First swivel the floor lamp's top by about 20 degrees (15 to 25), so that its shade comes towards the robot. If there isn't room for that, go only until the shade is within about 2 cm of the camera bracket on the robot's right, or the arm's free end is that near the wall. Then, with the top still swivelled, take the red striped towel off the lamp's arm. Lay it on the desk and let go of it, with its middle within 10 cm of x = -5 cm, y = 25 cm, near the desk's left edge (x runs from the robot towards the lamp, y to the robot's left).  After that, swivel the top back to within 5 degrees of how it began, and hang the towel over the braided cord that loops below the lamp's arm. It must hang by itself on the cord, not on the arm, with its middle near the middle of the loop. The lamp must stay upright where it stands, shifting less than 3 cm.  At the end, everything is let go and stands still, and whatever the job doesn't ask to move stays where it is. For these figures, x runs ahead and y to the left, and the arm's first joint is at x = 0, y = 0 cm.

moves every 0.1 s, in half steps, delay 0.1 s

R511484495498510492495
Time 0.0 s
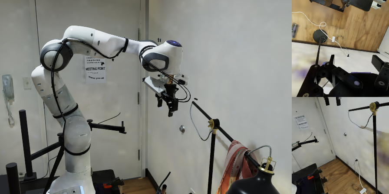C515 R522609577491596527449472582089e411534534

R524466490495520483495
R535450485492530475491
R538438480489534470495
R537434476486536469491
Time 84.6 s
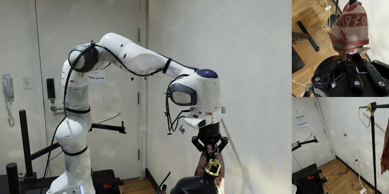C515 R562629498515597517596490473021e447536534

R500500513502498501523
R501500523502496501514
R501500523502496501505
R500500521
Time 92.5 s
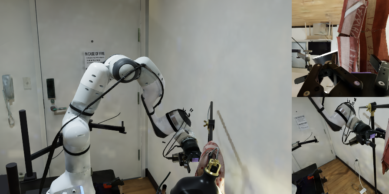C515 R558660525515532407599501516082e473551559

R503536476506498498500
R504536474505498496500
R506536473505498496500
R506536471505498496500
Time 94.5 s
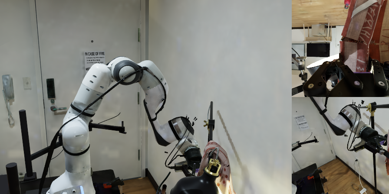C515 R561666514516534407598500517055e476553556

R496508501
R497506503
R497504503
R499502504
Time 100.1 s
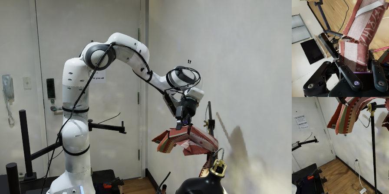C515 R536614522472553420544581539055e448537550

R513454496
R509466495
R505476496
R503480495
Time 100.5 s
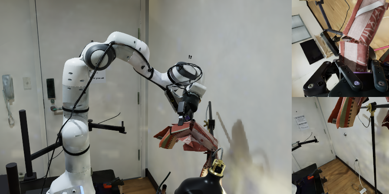C515 R538610522472554421544581539055e448537550

R503482495
R505482494
R503488497
R501492498
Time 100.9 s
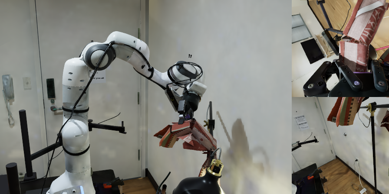C515 R538608522472553420543581539055e448537550

hold
hold
hold
hold
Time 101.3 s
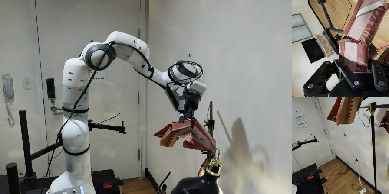C515 R538607522472553420543582538055e448537550

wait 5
R508490500
R517480501
R523468501
R530462501
R523474501
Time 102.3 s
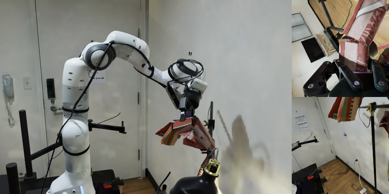C515 R540604521473553420543581539055e448537550

R520486502
R514496504
R512496505
R509498503
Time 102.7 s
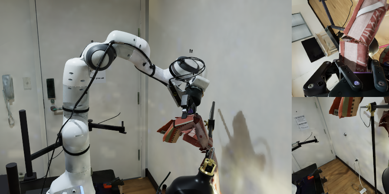C515 R541602521473553420543581539055e449537550

R509498503
R509498503
R507500504
R505500503
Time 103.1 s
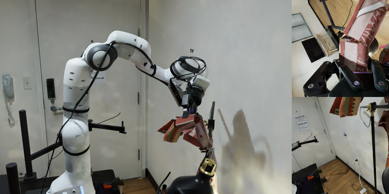C515 R542602521472553420543581538054e450537550

hold
hold
hold
hold
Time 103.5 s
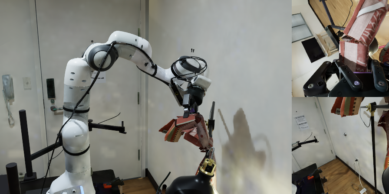C515 R543601522472553420543581539054e451538550

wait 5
R510496497502500514490
R522488495504498528490
R536482493505498538490
R548480492507498544490
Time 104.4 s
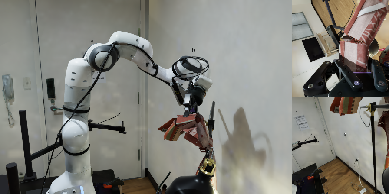C515 R543600522469551420536584540054e453539551

R557480489505496544490
R562482485506494546490
R562484485505492544490
R562486485507490544490
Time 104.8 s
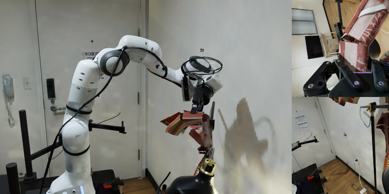C515 R548597521461545419514589542054e463544553

R562490483505488543490
R564492483505484543490
R548498487503490530490
R545498488502488527490
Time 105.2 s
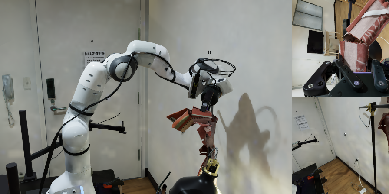C515 R555594519458537417492589544054e472550555

R540496488501488523490
R540492488501486523490
R531492491499490517490
R527494492500490513490
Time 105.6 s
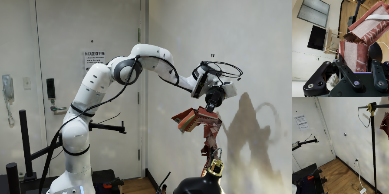C515 R560594518459532415477587544055e476553556

R527494492500490513490
R529494491498490513490
R531494493498488515490
R533496492498488515490
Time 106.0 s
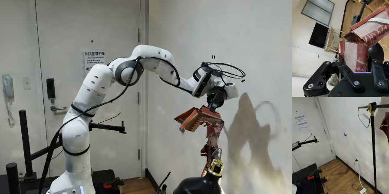C515 R562593517460529413469585543055e477554557

R527498494499492509490
R524498495499494504490
R519500494
R515498495
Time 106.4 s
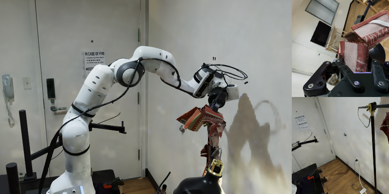C515 R564593517461526412463583541055e478555557

R515498495
R515498495
R513500496
R511502496
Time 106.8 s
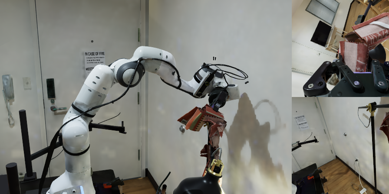C515 R564592517461526411462583541055e478555557

R510502497
R508502498
R504502499
hold
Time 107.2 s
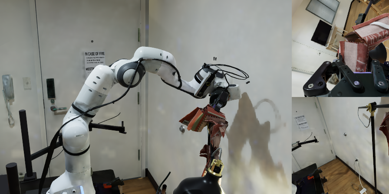C515 R566593516462526411463583540055e479556558

hold
hold
hold
hold
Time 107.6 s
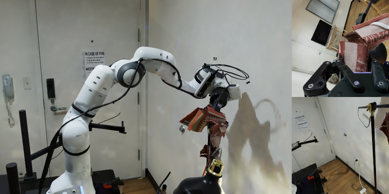C515 R566593516463526411463583540055e479556558

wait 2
R496492499
R494484500
R490476501
R488470502
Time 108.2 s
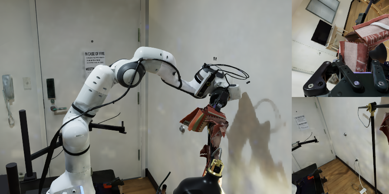C515 R566592516463526411462583540054e479556558

R486472502
R485478500
R485482500
R485486500
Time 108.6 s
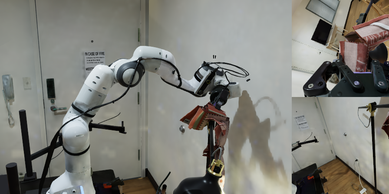C515 R566590516463527411463583540054e478555558

R487486500
R487488500
R487488500
R487490500
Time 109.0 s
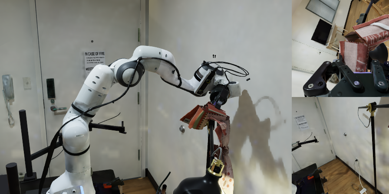C515 R566590516463527411463583541054e478555558

R490494501
R492498500
R496502499
R496504499
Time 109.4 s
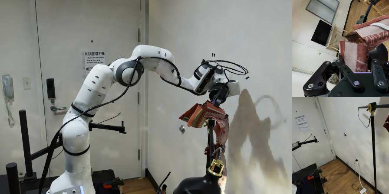C515 R565588516462527411463583541054e477555558

R498504499
hold
hold
hold
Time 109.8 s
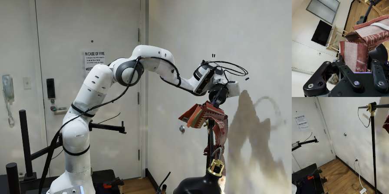C515 R564589516462526411462583541054e477555558

hold
hold
hold
hold
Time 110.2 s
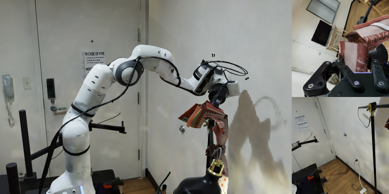C515 R564589516462526411462583541054e477554557

hold
hold
hold
hold
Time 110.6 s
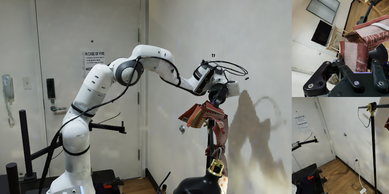C515 R564589516462526411462583541054e477554557

hold
R516500497500494506490
R532496494498488513490
R544496493498482520490
R554498492497480526490
R556500493496478528490
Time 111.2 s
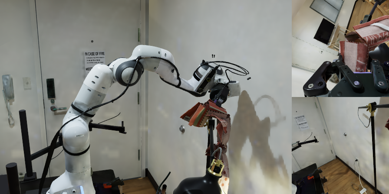C515 R567587515466523409457582537054e477555558

R560500492497478530490
R546502494496484522490
R542500493496486522490
R540500494496486520490
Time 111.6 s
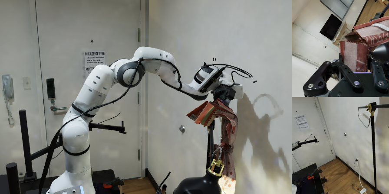C515 R573586514472517405444577530054e478556558

R540498494498486520490
R532500494498490515490
R528502496498490513490
R528502496498490513490
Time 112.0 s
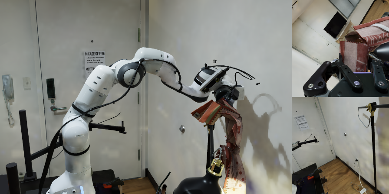C515 R577586514477514404438574526054e479556558

R530502495496490516490
R529500493496490516490
R529500493496490516490
R524502495499492511490
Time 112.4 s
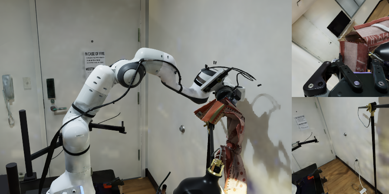C515 R580585513481511402433571521054e479556558

R518502497499496509490
R514502498500498506490
R511502496
R511502496
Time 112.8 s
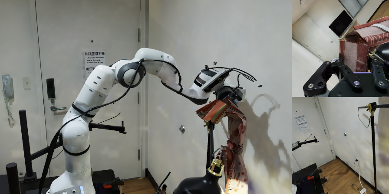C515 R581585513482510402431570520054e479556558

R512502498
R510502499
R508502500
R506502500
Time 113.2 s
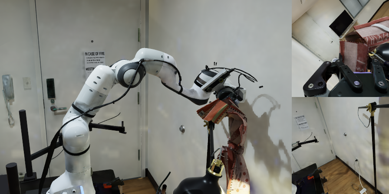C515 R582585513483510402430568519054e479557558

R506500500
R504498501
R504498501
hold
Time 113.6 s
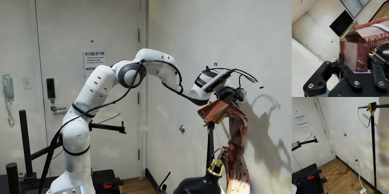C515 R582586513483510402429568519054e479557558

hold
hold
hold
hold
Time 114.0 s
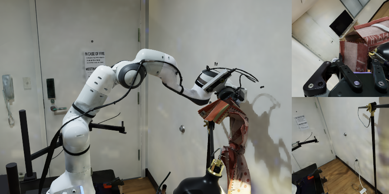C515 R583585513483510402430568519054e480558559

hold
R498466501498498507490
R499430502494494514490
R499400504491492519490
R494382506490492522490
R490374507491490524490
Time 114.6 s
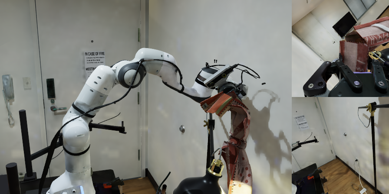C515 R585577513485505401425564515054e479557559

R488372508489490524490
R486364510489488524490
R487356512487486525490
R490350514487482525490
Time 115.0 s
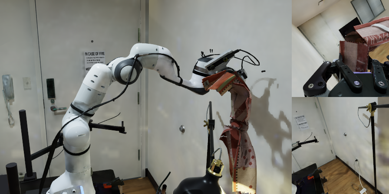C515 R584557515490498401417555507054e475553559

R492348515487480525490
R492348515487478525490
R491350513489478524490
R489352512489478520490
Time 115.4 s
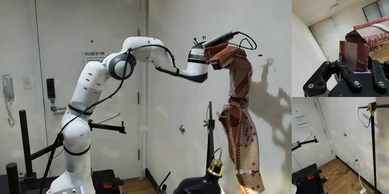C515 R584534517499490401411545497054e469548558

R487352512492478515490
R487352512493478512490
R487352512495478510490
R487350512494476508490
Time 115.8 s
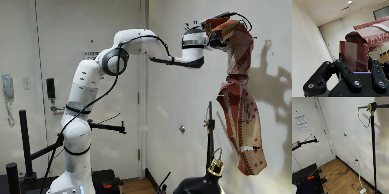C515 R582511519509485401408537486054e462544557

R488350514494476508490
R490350514492476509490
R490350516492478509490
R495398512495484506490
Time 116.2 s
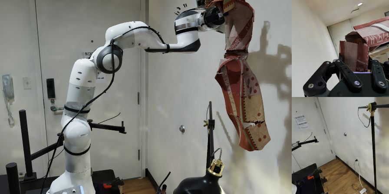C515 R580488521520483404409533475054e458541555

R499442509497490503490
R506482506498494501490
R510500505
R510502505
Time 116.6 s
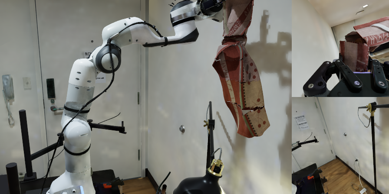C515 R578478522524482405409531471054e457541555

R510502505
R507502504
R504500501
hold
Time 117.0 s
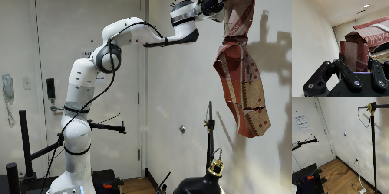C515 R580478523526482405410530470054e457541555

hold
hold
hold
hold
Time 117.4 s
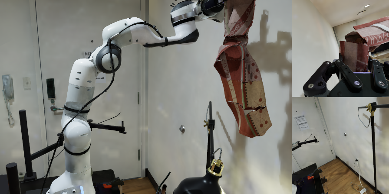C515 R580478523526482405410530469054e457541555

R482502524501494502490
R465502548501488504490
R446504569499482504490
R445504559499484504490
R435508560500482506490
